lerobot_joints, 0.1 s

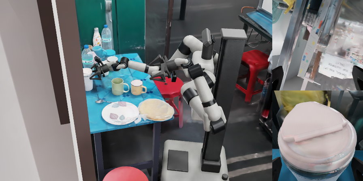R joints -25 -1 5 -78 -3 28 -27, 731 -149 112, 88 36 -31, 39 -92 1, 89. L joints 34 70 126 -139 20 -48 -81, 279 252 410, 92 0 -39, -13 94 -31, 89. Camera 179 1574 1199, 11 -82 -56, -99 -13 0
{"right_j1.pos": -25.4, "right_j2.pos": -0.7, "right_j3.pos": 4.7, "right_j4.pos": -77.5, "right_j5.pos": -3.1, "right_j6.pos": 28.2, "right_j7.pos": -26.8, "right_grip.pos": 99, "left_j1.pos": 33.9, "left_j2.pos": 69.9, "left_j3.pos": 125.8, "left_j4.pos": -138.8, "left_j5.pos": 20.2, "left_j6.pos": -47.8, "left_j7.pos": -80.8, "left_grip.pos": 99}

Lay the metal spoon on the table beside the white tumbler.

{"right_j1.pos": -19.9, "right_j2.pos": 2.8, "right_j3.pos": 3.8, "right_j4.pos": -89.7, "right_j5.pos": -0.9, "right_j6.pos": 35.4, "right_j7.pos": -26.7, "right_grip.pos": 100, "left_j1.pos": 33.9, "left_j2.pos": 69.9, "left_j3.pos": 125.8, "left_j4.pos": -138.8, "left_j5.pos": 20.2, "left_j6.pos": -47.8, "left_j7.pos": -80.8, "left_grip.pos": 99}
